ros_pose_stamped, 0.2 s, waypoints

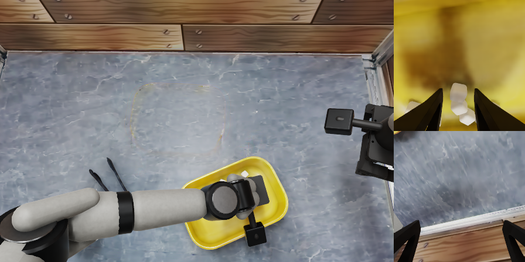R 423 -333 207, -1 0 -100, 96 -27 -1, 89. L 351 -103 21, 10 3 -99, -27 96 0, 34. Camera 254 -24 777, 33 4 -94, 4 -100 -3
right_pose: {position: {x: 0.4226, y: -0.3329, z: 0.2069}, orientation: {x: -0.798, y: -0.603, z: 0.005, w: 0.002}}
right_gripper: {position: 0.0894}
left_pose: {position: {x: 0.3514, y: -0.1028, z: 0.0207}, orientation: {x: -0.135, y: 0.989, z: 0.009, w: 0.051}}
left_gripper: {position: 0.0336}

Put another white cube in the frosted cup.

right_pose: {position: {x: 0.4227, y: -0.3329, z: 0.2069}, orientation: {x: -0.798, y: -0.603, z: 0.005, w: 0.002}}
right_gripper: {position: 0.0893}
left_pose: {position: {x: 0.3509, y: -0.1029, z: 0.0200}, orientation: {x: -0.135, y: 0.990, z: 0.009, w: 0.051}}
left_gripper: {position: 0.0299}
